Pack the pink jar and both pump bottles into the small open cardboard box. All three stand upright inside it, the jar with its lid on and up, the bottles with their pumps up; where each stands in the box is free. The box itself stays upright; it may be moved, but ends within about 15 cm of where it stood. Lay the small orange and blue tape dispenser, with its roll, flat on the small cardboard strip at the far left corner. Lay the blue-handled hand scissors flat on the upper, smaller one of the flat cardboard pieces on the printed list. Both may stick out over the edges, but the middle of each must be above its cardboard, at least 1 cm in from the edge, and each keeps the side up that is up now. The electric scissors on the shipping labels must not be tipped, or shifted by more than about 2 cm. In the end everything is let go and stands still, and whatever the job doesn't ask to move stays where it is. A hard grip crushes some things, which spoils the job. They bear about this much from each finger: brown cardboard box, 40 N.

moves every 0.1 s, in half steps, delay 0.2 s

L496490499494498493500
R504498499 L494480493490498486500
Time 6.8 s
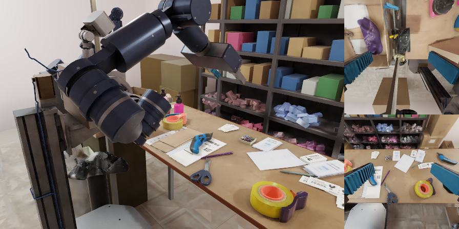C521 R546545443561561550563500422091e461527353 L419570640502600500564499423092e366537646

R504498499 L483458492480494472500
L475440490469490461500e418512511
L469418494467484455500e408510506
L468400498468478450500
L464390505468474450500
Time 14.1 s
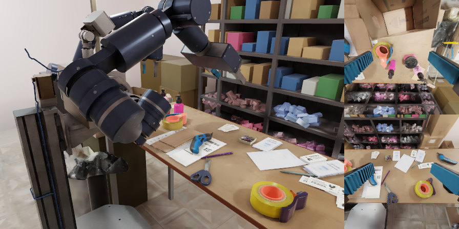C521 R546545443561561550563500422091e461528353 L469573588497600501431497572092e406509574

L539646593495490497500e559560520
L525648603499488496500e557566520
L512632600505488497500e548562516
L502602584506490498500e537552513
L497560552504496499500e523534508
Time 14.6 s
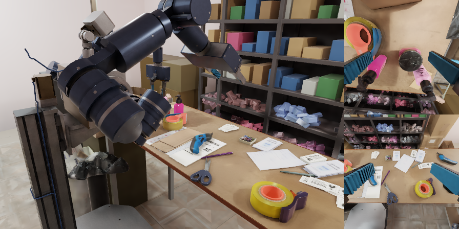C521 R546545443561561550563500422091e461528353 L479608612499600498426501567092e419522579

L497522519e508512500
L499504504
hold
hold
hold
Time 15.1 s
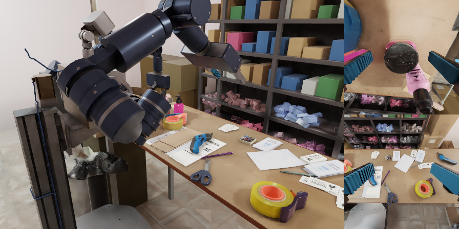C521 R546545443561561550563500422091e461528353 L478620621500600500424500565092e424529580

L502512501
L503524503
L501544504
L502562506
L504554507e507516525
L507542511e504514530
L512524515
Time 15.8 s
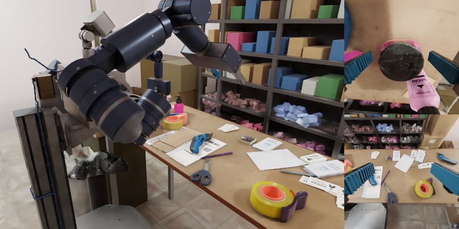C521 R546545443561561550563500422091e461528353 L479630622500600500424500565092e426533582

L515508519
L515502519
L513502517
L504502509500498500460
L500502500500498500460
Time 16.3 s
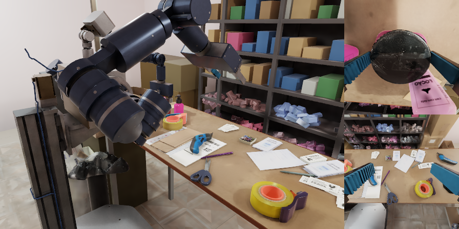C521 R546545443561561550563500422091e461528353 L483634626501600501424500565092e427538588

L500500500500500500460
L500500500500500500460
L500500500500500500460
hold
hold
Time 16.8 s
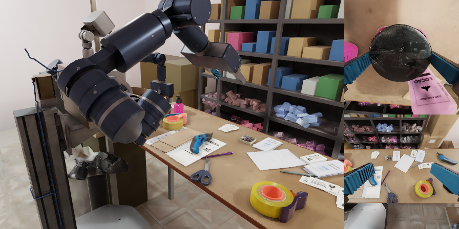C521 R546545443561561550563500422091e461528353 L484634627501600500424500565090e427538589

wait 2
L500490500
L500478500
L497454490500492500490
L495434481500482500490
L492412463498474499490
L489398449498466499490
L486392446499472498490
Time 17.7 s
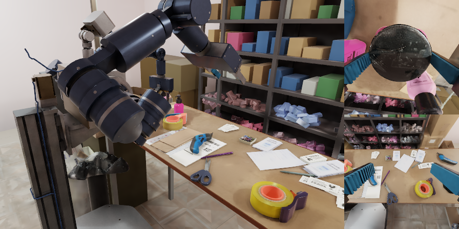C521 R546545443561561550563500422091e461528353 L482623624500600500418500557090e425533586

L481392443499480498490e459438463
L476392442501496498490e454438469
L474392441502512499490
L473394443504522499490
L469400444504532499490
